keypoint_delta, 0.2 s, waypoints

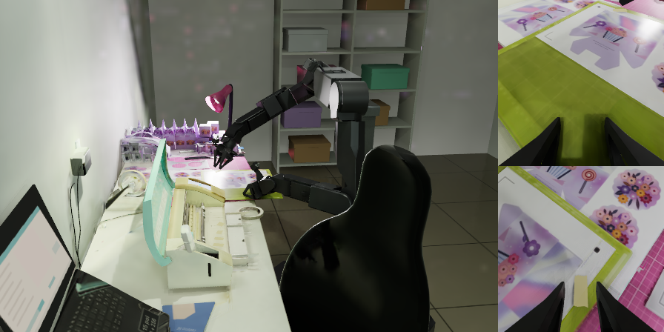R -144 766 2100, -44 79 -43, -73 -3 68, 33. L 0 789 1841, -65 50 57, 67 2 74, 45. Camera 805, 0 34 94, 100 0 0

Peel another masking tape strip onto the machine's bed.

R502514506508501497500501502 L502507496502507497503507497
